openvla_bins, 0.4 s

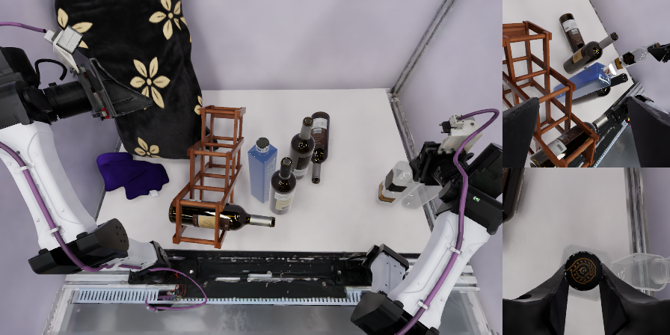R 429 -15 666, 7 -53 85, 100 -1 -9, 29. L -233 -138 547, 76 -41 50, 59 13 -79, 84. Camera 853, -3 -49 -87

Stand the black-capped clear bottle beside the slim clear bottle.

128 132 134 128 127 128 0 128 128 128 128 128 128 255
